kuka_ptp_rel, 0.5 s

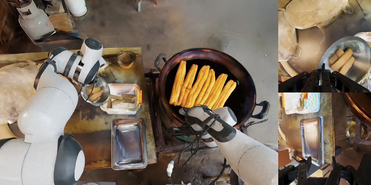R joints 23 -19 -32 -164 38 132 -42, 313 -159 172, -6 62 -79, 7 -78 -62, 56. L joints -27 5 26 -120 23 121 -15, 552 318 274, -1 37 -93, 1 -93 -37, 5. Camera 69 -6 1148, 45 2 -89, 3 -100 0

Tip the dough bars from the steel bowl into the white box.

R: GRIP(55.8)
L: PTP_REL {A1 -0.13, A2 0.00, A3 0.13, A4 0.06, A5 -0.17, A6 0.04, A7 0.35}
L: GRIP(0.0)
